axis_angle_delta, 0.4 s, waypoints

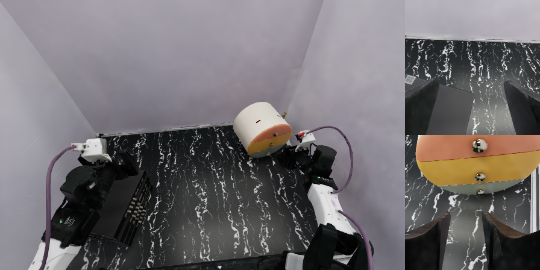R 397 -388 196, 92 22 -32, 20 -98 -8, 42. L 334 230 348, 99 -6 -13, -4 -99 12, 89. Camera -48 -33 873, 65 -2 -76, -7 -100 -3

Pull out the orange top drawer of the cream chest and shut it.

right position: 1.6 -1.7 1.1; rotation: -0.55 -0.66 0.50 5.3; gripper: 4.2
